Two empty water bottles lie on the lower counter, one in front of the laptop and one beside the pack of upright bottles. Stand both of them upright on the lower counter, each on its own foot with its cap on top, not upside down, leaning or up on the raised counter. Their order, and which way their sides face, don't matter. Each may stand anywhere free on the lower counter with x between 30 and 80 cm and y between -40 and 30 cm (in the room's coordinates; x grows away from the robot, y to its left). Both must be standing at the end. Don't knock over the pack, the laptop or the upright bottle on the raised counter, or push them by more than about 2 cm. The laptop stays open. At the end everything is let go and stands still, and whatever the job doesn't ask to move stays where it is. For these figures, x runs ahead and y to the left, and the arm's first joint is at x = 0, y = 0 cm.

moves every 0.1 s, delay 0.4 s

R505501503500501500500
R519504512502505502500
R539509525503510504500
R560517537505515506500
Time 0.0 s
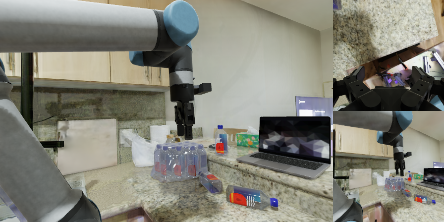C499 R515520376501600500516500401085

R576527545505518507500
R588539549506521508500
R594551549506522509500
R595562546506523509500
R590569540505522510500
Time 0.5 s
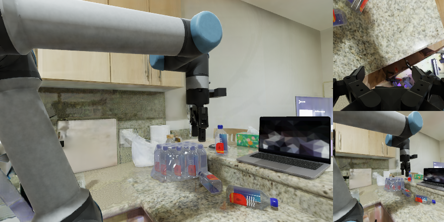C499 R534525387496600506499506400085

R580572534505521509500
R566568526504518508500
R550557519503514507500
R530537510502508505500
R513517504501504503500
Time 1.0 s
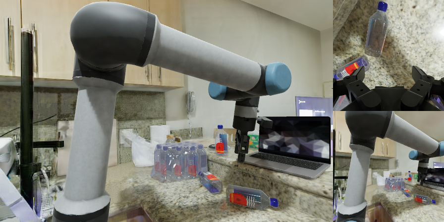C499 R573548406487598517467512406085

R503505500
R500502500
R499503499
R499503499
R499502500
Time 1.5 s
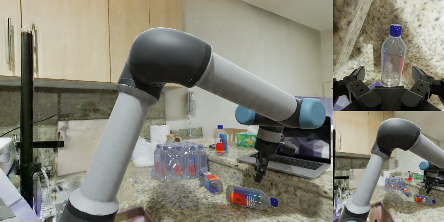C499 R590566412483596523452512413085

hold
hold
hold
hold
R499507499
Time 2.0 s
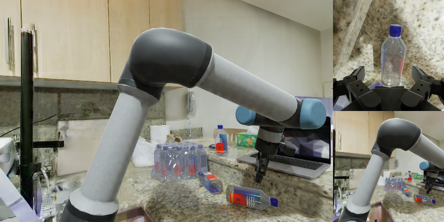C499 R590567412483596523451512413085

R498512498
R498517497500501500500
R498517497
R498517496500502500500
R498514497
R499514498
R500515499
R500517499500501500500
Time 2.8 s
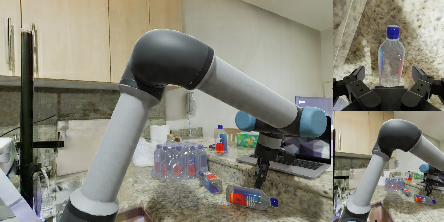C499 R589572411483596523451512414085

R500517499
R499518500
R500514500
R499514500
R499514501
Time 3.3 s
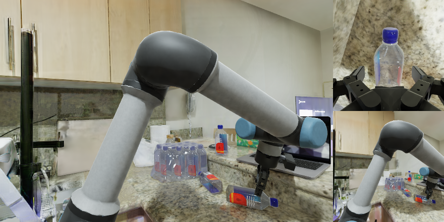C499 R589580411483596523449512415085

R499517502
R499513502
R499512503
R498511503
R498509502
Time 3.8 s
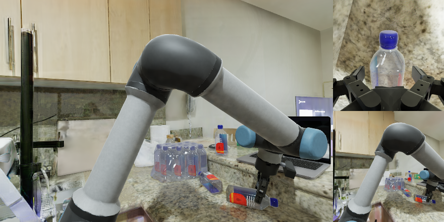C499 R589585411483596523449512415085

R498506501500501500460
R498504501500501500460
R498503501500500500460
R499502501500499500475
R499502501500500500485
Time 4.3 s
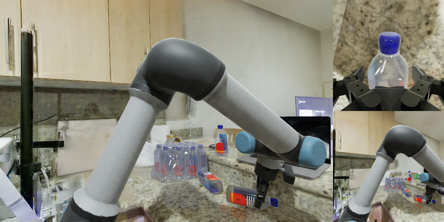C499 R588590412483596523449512415085

R499502501500500500485
R499497500498500497486
R499493500497499494490
R499489499496499491490
R500486500496498490490
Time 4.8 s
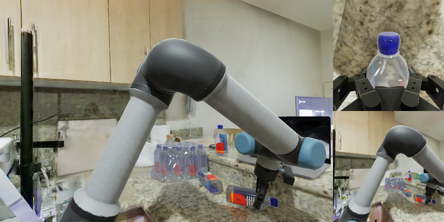C499 R588591412483596524448512415058

R501483499495498489490
R501482499495498488490
R501485499496499490490
R500490500498499495490
R500494500
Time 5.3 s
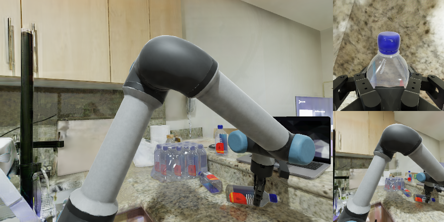C499 R588587412493598519451513414058

R500496500
R500496500
R501496500
R500497500
hold
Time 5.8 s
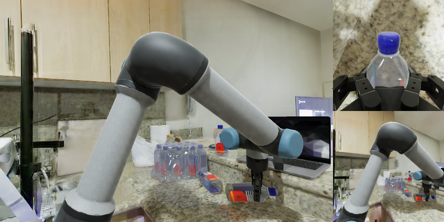C499 R588584412502599514454513412058

hold
hold
hold
R503495497498499494490
R505490494496499489490
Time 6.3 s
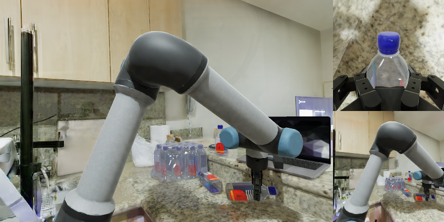C499 R588583412502599514454514412058

R506488493495498487490
R506489492495498488490
R507490491495498489490
R507490489495499488490
R506493492496499491490
R506494491496499492490
R507495490496498492490
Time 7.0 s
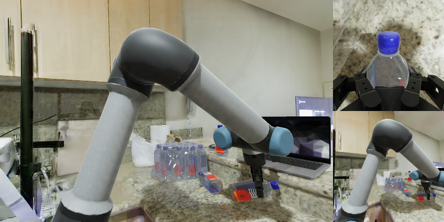C499 R591579409518598508458515410058

R508494488496498490490
R508494489496498490490
R509493489496499491490
R509494488496499491490
R509495487496499491490
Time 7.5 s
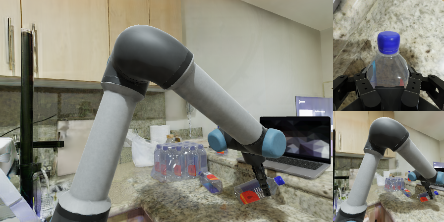C499 R594575405532595502462515409058

R509495487496498491490
R507496490497499494490
R507496490497499494490
R508496489497499493490
R510496486496499491490
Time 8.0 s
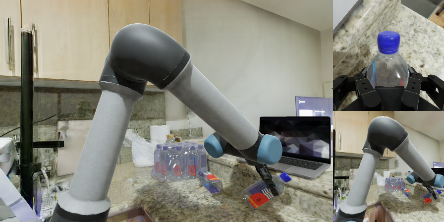C499 R599572399546589497466515407058

R510497486496499491490
R507499489497499494490
R507500489497499494490
R508501488496499494490
R509500486495499491490
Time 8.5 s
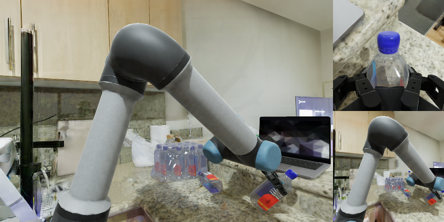C499 R603569395557582494470514406058

R509500486495499491490
R506502490497499494490
R507502490497499494490
R508502489496499493490
R510501486495499490490
